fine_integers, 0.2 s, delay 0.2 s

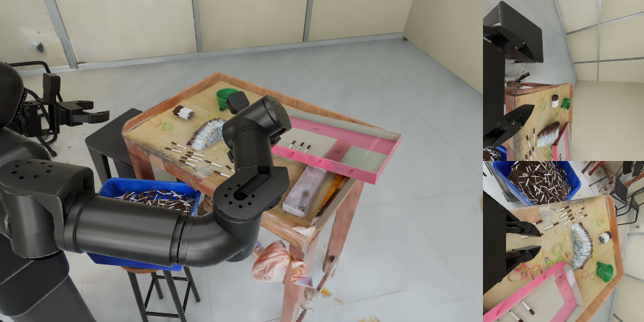R 533 -258 54, 30 50 -81, 88 -48 3, 22. L 473 226 99, 94 -16 -31, -16 -99 3, 94. Camera -141 -671 695, 66 39 -64, 51 -86 0
53270,-25793,5450,-23502,-14085,-7787,2203,47254,22565,9868,24464,-1657,17754,9440

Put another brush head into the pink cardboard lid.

52470,-25492,4584,-22281,-15537,-7091,2246,47254,22565,9868,24464,-1657,17754,9440
